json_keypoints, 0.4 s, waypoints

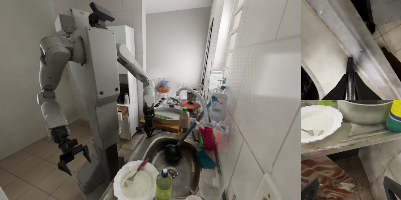R 334 -319 92, 88 7 -47, 8 -100 0, 89. L 366 160 20, 2 0 -100, -97 26 -1, 11. Base. Head 24 58. Camera 882 -437 601, -61 72 -34, 76 65 0
{"right": {"points": [228.6, -327.2, 148.9, 330.0, -264.9, 92.2, 338.4, -373.5, 92.6]}, "left": {"points": [363.9, 159.4, 139.8, 350.7, 163.7, 19.6, 380.7, 155.7, 20.1]}, "base": [0.0, 0.0, 0.000], "head": [0.418, 1.021]}

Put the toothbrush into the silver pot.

{"right": {"points": [228.7, -327.2, 148.8, 330.1, -264.9, 92.2, 338.5, -373.6, 92.5]}, "left": {"points": [355.6, 156.5, 191.7, 347.6, 154.3, 71.6, 366.9, 149.2, 72.0]}, "base": [-0.1, 0.2, 0.000]}
